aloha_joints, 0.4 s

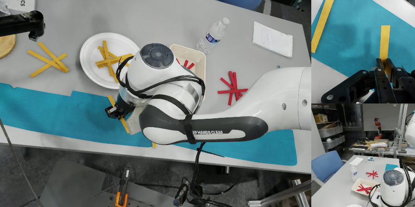R joints -43 53 54 -138 -82 139 32, 383 182 59, -4 0 -100, -71 70 3, 11. Camera 53 246 865, 45 -17 -88, 27 -91 31
[-0.748, 0.917, 0.948, -2.410, -1.425, 2.433, 0.566, 0.13]

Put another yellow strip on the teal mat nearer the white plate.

[-0.919, 0.785, 0.938, -2.538, -1.478, 2.532, 0.808, 0.00]
